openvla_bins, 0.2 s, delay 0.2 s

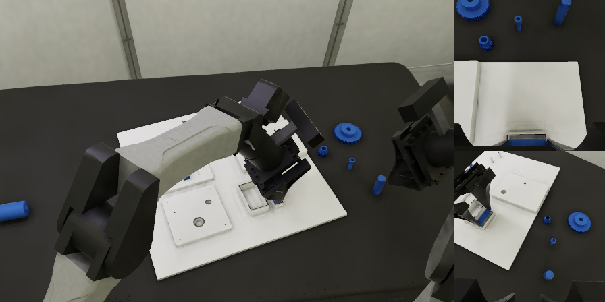R 303 44 741, -49 10 87, 72 -52 46, 31. L 90 74 834, 53 41 74, 35 69 -63, 46. Camera 711, -1 -66 -75

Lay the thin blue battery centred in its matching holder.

128 128 128 128 128 128 107 128 128 128 128 128 128 117
